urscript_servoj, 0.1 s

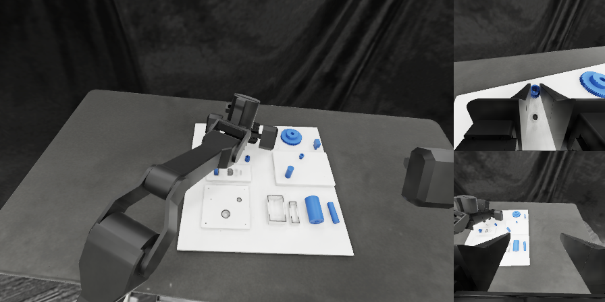R joints -1 70 74 -44 -1 0, 353 -251 285, 77 1 -64, 0 -100 0, 86. L joints -23 148 116 -2 -10 -6, 640 9 44, 83 -16 -54, -20 -98 -1, 12. Camera 143 35 547, 62 3 -78, 8 -100 2
servoj([-0.0153, 1.2177, 1.2958, -0.7693, -0.0160, -0.0084]) # right
rq_move(1) # right
servoj([-0.4040, 2.5821, 2.0323, -0.0298, -0.1718, -0.1060]) # left
rq_move(219) # left

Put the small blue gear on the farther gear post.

rq_move(0) # right
servoj([-0.4041, 2.5944, 2.0361, -0.0274, -0.1747, -0.1065]) # left
rq_move(234) # left
